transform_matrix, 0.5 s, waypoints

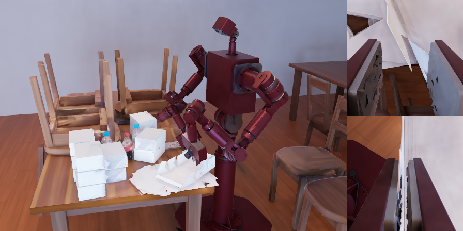R 240 123 59, -35 54 -76, 84 54 0, 2. L 342 324 132, -26 -29 -92, 20 -95 24, 21. Camera 949 1677 903, -32 -88 -34, -94 34 0
right matrix: -0.414 0.841 -0.349 0.240 0.643 0.542 0.542 0.123 0.644 0.000 -0.765 0.059; gripper: 0.002
left matrix: 0.945 0.201 -0.258 0.342 0.122 -0.949 -0.292 0.324 -0.303 0.245 -0.921 0.132; gripper: 0.021

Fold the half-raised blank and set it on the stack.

right matrix: -0.414 0.841 -0.349 0.240 0.643 0.542 0.542 0.123 0.645 0.000 -0.765 0.060; gripper: 0.000
left matrix: 0.779 0.518 -0.354 0.314 0.376 -0.837 -0.397 0.322 -0.502 0.177 -0.847 0.122; gripper: 0.022
